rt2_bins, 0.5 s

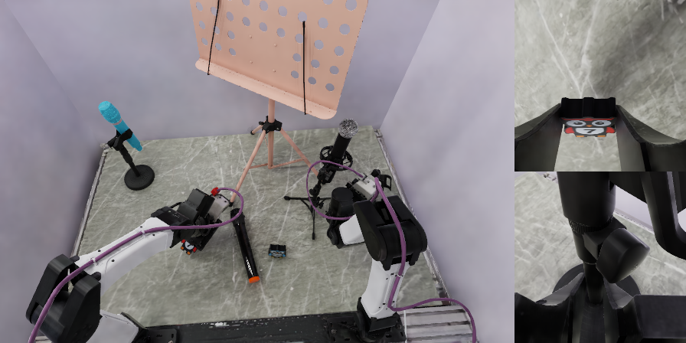R 397 -393 79, 65 -75 -12, -76 -65 -4, 16. L 279 155 81, 42 -7 -90, -60 -77 -22, 48. Camera -84 -25 924, 57 -2 -82, -6 -100 -2

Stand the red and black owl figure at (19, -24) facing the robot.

0 128 128 128 128 128 128 255 108 104 134 94 75 152 239
